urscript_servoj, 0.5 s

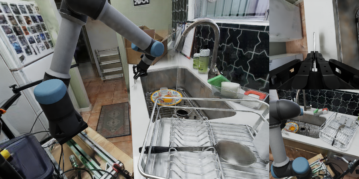R joints -201 -58 99 -103 -62 297, 565 46 287, -21 59 -78, 49 -62 -61, 4. Camera -121 -622 692, 62 63 -47, 66 -74 -13
servoj([-3.5164, -1.0084, 1.7260, -1.8035, -1.0761, 5.1799])
rq_move(242)

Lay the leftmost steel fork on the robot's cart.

servoj([-3.5195, -0.9863, 1.7263, -1.8089, -1.0706, 5.1717])
rq_move(203)
